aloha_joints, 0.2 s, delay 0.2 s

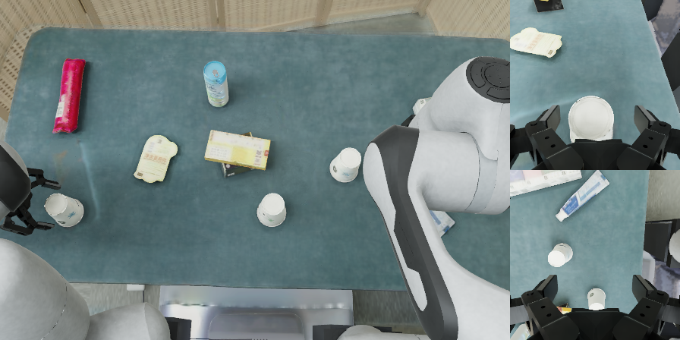R joints -1 -41 -1 -153 0 112 44, 329 -257 327, 0 1 -100, -100 1 0, 85. L joints 22 20 30 -133 -37 106 121, 294 464 88, 1 -71 -70, -100 -3 2, 85. Camera 51 -1 1100, 33 1 -94, 5 -100 1
[0.378, 0.355, 0.518, -2.329, -0.647, 1.854, 2.119, 0.99, -0.014, -0.722, -0.017, -2.665, 0.002, 1.947, 0.768, 1.00]

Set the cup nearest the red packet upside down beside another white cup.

[0.373, 0.384, 0.481, -2.371, -0.730, 1.929, 2.152, 1.00, -0.014, -0.722, -0.017, -2.665, 0.002, 1.947, 0.768, 1.00]
